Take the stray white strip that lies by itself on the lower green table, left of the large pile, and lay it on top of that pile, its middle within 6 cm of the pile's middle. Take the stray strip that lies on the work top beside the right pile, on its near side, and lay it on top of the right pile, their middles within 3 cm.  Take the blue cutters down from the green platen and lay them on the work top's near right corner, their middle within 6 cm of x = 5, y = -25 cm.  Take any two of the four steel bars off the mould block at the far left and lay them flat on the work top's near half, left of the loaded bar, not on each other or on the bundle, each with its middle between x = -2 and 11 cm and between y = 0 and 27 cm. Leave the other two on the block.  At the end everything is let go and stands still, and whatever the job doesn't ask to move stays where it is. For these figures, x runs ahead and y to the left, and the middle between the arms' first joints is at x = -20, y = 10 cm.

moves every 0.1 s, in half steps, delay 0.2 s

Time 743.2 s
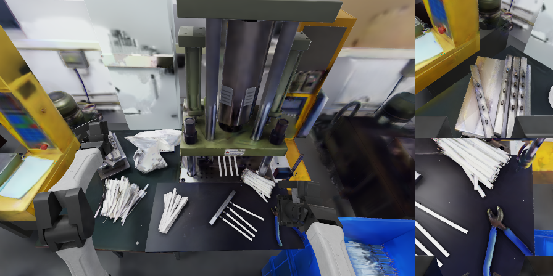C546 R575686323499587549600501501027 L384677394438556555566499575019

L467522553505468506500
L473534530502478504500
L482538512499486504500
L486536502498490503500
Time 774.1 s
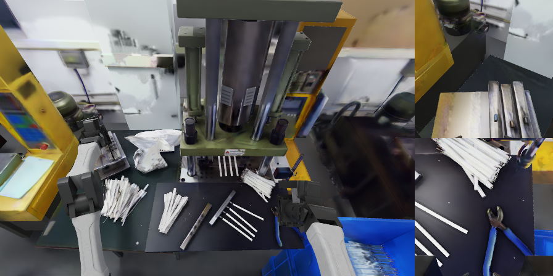C546 R575686323499587549600501501027 L367697422455556570584501554052

L499512494
L501514496
L502512494
L502508494
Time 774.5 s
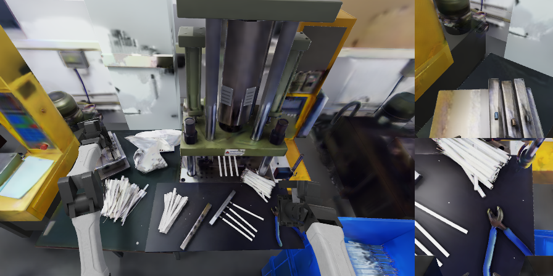C546 R575686323499587549600501501027 L367699422455556570584501554052

L501502496
L501500496
L501500496
L501500496
L501498496
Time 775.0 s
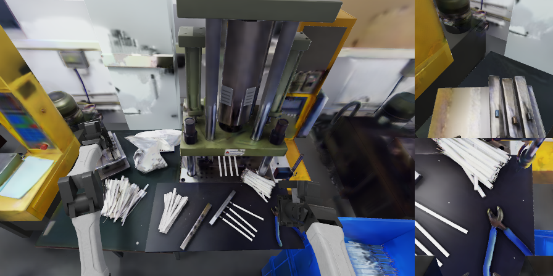C546 R575686323499587549600501501027 L368700422455556569584501554052

L500496497
L500496497
L500496500
L500494500
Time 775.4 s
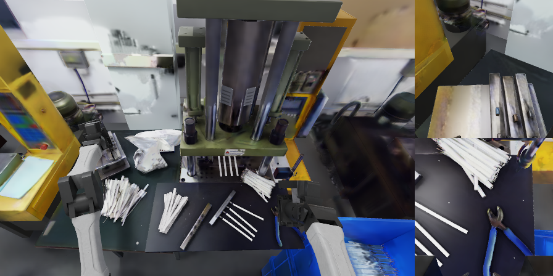C546 R575686323499587549600501501027 L368700421455557569584501554052

L499494502
L500496500
L499496502
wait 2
L500498500500500500460
L500498500500500500460
L500498500500500500463
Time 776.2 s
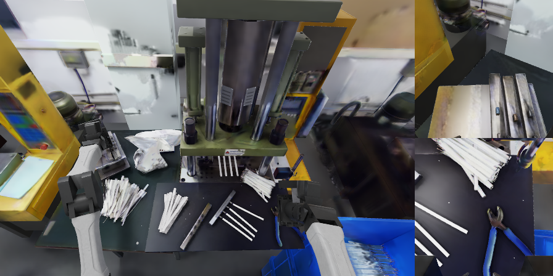C546 R575686323499587549600501501027 L368700421455557569584501554037

L499498502500500500485
L502498501500500500489
L502498501500500500489
L499498502500500500489
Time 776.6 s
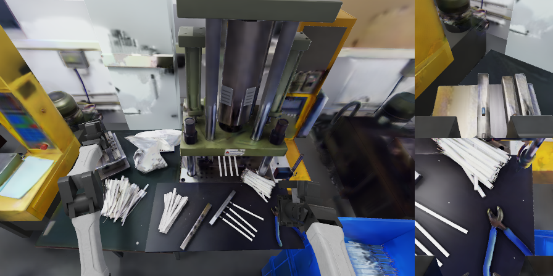C546 R575686323499587549600501501027 L368700421455557569584501554011

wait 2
L500496503
L500496503
L500498503
L498498503
hold
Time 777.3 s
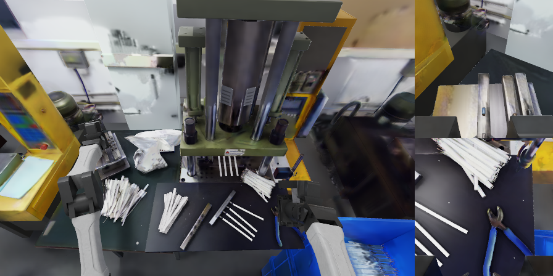C546 R575686323499587549600501501027 L368700421455557569584501554011

L500498503
L499498504
L498498503
hold
hold
L500498503
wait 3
L497454510506500502490
L494410518512500504490
L496380512516500505490
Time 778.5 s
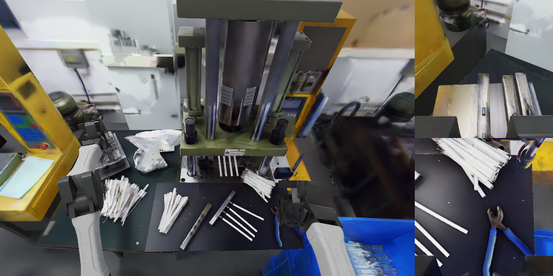C546 R575686323499587549600501501027 L368699421455558568584502554011

L500376503514502505490
L519418464503504500490
L529430442502508501490
L530444445503508500490
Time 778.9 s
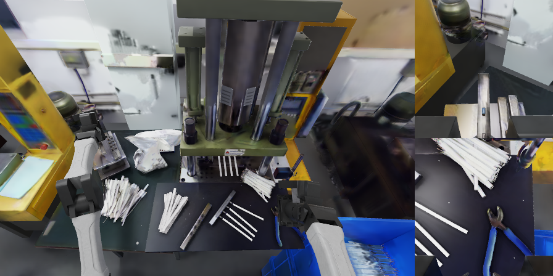C546 R575686323499587549600501501027 L367685422454553571584500554011

L535454439504510501490
L541470433504512501490
L550492413497514498490
L540494435497512498490
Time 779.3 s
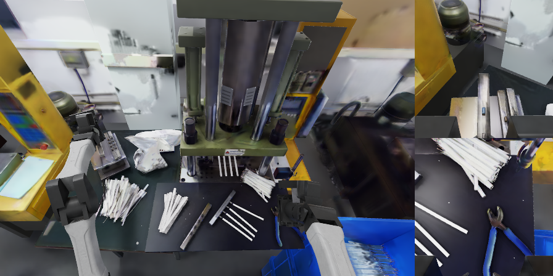C546 R575686323499587549600501501027 L371680413456552573586500551011

L541494436498512499490
L545490431503514500490
L555492414500516500490
L545486438501512498490
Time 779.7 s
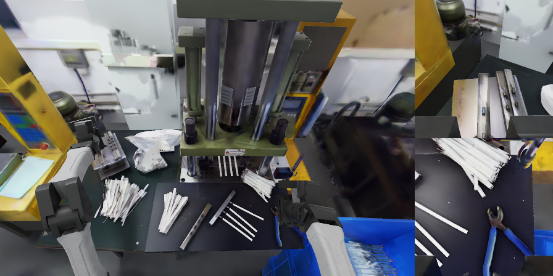C546 R575686323499587549600501501027 L376682403460554574588501548011

L546486440503514500490
L554490433503516500490
L564502415498518499490
L570502417498520499490
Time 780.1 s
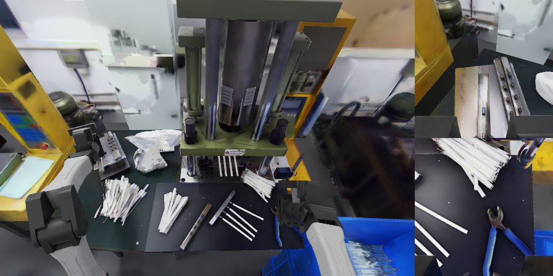C546 R575686323499587549600501501027 L380681393462553576590501544011

L573502420501520498490
L573504420501522498490
L576506422501522498490
L578510423501524498490
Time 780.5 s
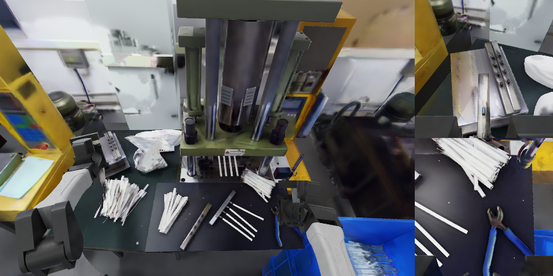C546 R575686323499587549600501501027 L389681381468553578593501537011

L580512427498524499490
L583516429498524499490
L586518432498526499490
L586522432497526498490
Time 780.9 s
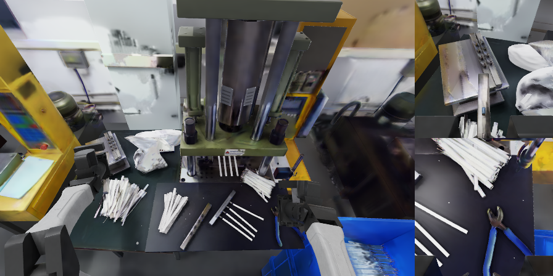C546 R575686323499587549600501501027 L400680370476552582596501528011

L588522436497526498490
L589524438497526498490
L590528437495526496490
L590534437495526496490
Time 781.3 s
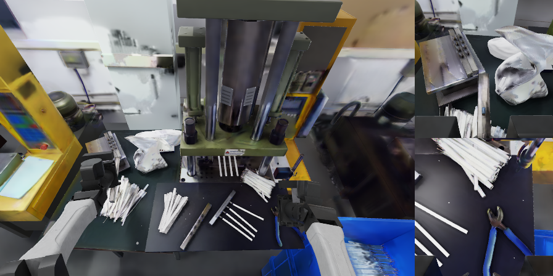C546 R575686323499587549600501501027 L412680362486551585599501516011

L591534440494526498490
L589534441492526497490
L587534444492524497490
L585534443494524498490
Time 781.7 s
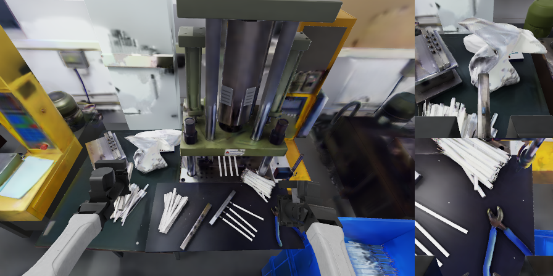C546 R575686323499587549600501501027 L427681356498551586600501501011

L584536442492522497490
L579538441492520497490
L575538443492518497490
L573538444491518499490
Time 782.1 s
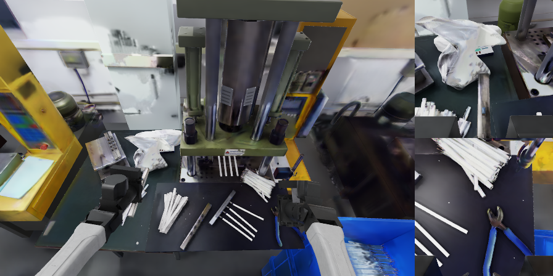C546 R575686323499587549600501501027 L442681350512550586599501485011

L571538443491516499490
L571538443491516499490
L568540443491516499490
L568532450493514500490
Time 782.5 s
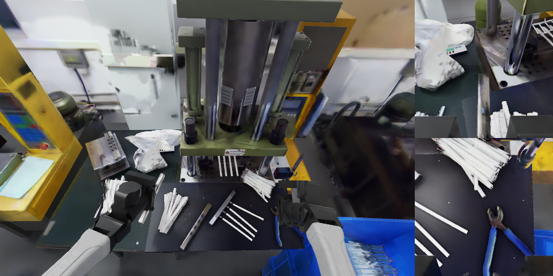C546 R575686323499587549600501501027 L456682343524550583596501472011

L569526459494514498490
L570518464494514498490
L552518476494508498490
L549532474493508500490
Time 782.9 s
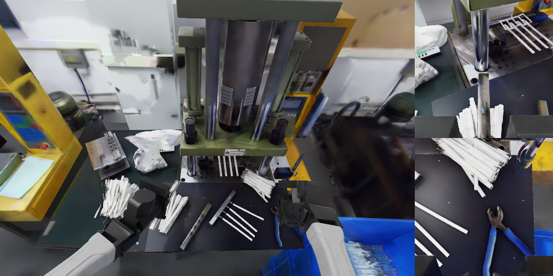C546 R575686323499587549600501501027 L469682337534550579592501460011

L550540472494508501490
L557552462493512503490
L536554467490508503490
L517578470489504505490
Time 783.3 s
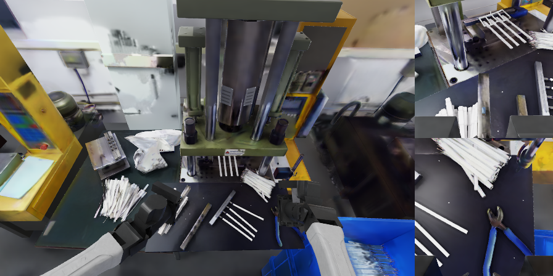C546 R575686323499587549600501501027 L480684333541550576588500452011

L506596475490500507490
L502612467487502511490
L493604465485502511490
L486590472486500509490
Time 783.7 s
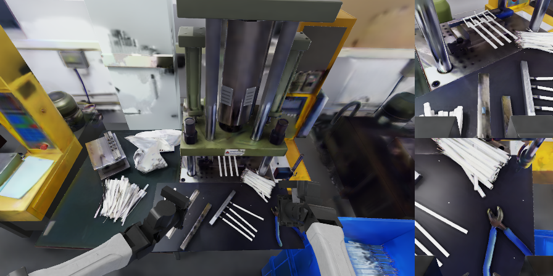C546 R575686323499587549600501501027 L485691332544550574586500449011

L485576479491498506490
L484574478491498506490
L479574475490498507490
L478570472489498509490
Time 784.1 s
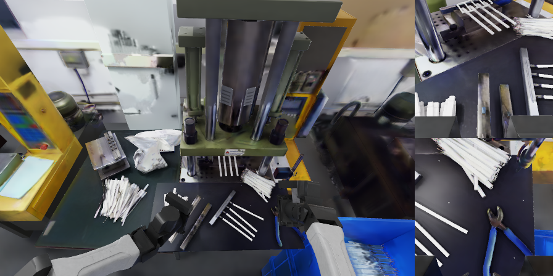C546 R575686323499587549600501501027 L486698331545551574585500448011

L480564476490498507490
L480560476490498507490
L480560476490498507490
L479560475490498507490
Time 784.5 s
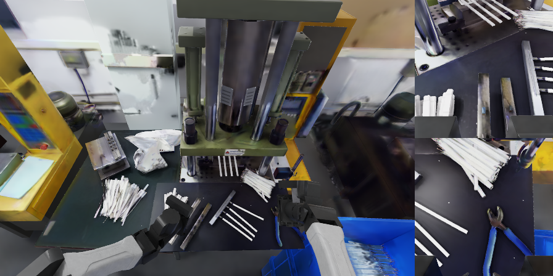C546 R575686323499587549600501501027 L486703331544552573585501448011

L479554475490498507490
L479548475490498507490
L479544475491498506490
L480542476491498506490
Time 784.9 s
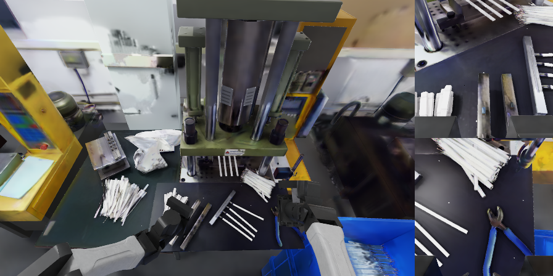C546 R575686323499587549600501501027 L485705331544553573585501448011

L480542476491498506490
L480542476491498506490
L482534480492498504490
L491518489
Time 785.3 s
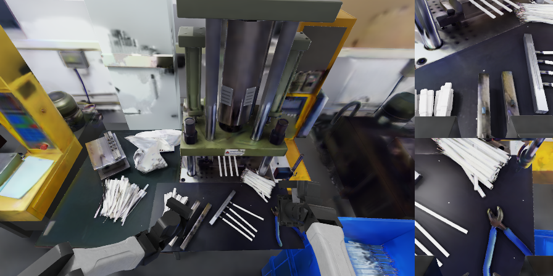C546 R575686323499587549600501501027 L484708329543554572586501448011

L498504496
hold
hold
hold
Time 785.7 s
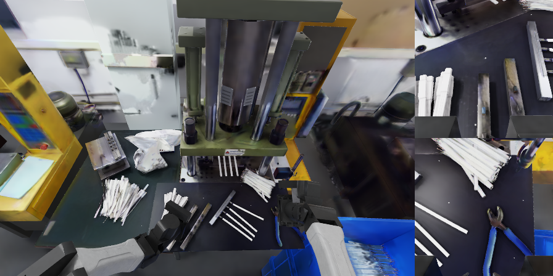C546 R575686323499587549600501501027 L483710328542556571586501449011

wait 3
L500498500500500500522
L500498500500500500522
L500498500500500500520
hold
hold
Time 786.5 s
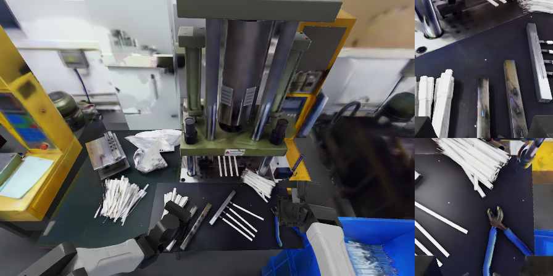C546 R575686323499587549600501501027 L483710328542555572586501449033

hold
hold
hold
hold
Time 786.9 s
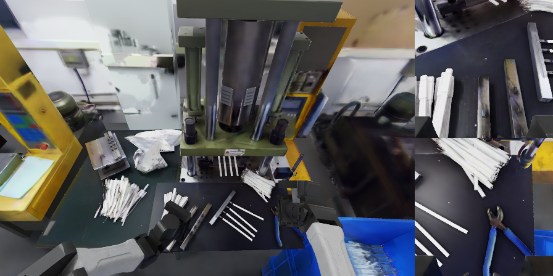C546 R575686323499587549600501501027 L483710328542556572586501449033

hold
L515456513505500494500
L528414526511500488500
L532378528513500485500
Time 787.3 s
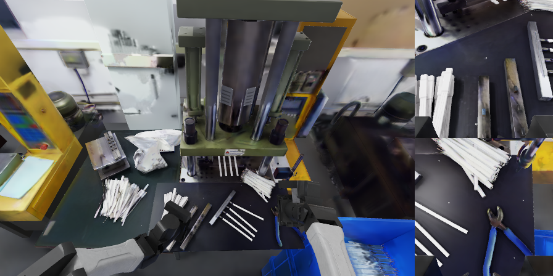C546 R575686323499587549600501501027 L482710327541557571586501449033

L526366522512502487500
L510408507505500494500
L503450500501500498500
L499480494498500503500
